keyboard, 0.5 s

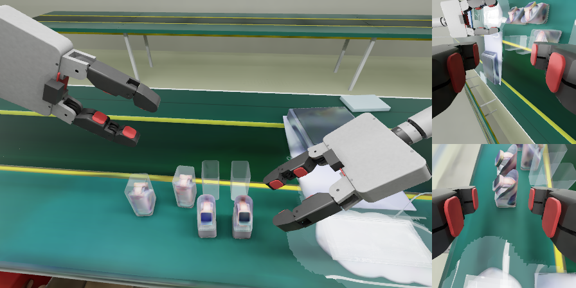R 154 468 295, -72 70 -4, 2 8 100, 106. L -179 290 400, 81 58 1, -58 81 5, 106. Base. Head 0 42. Camera 611, 0 67 74, 100 1 0

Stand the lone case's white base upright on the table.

esc
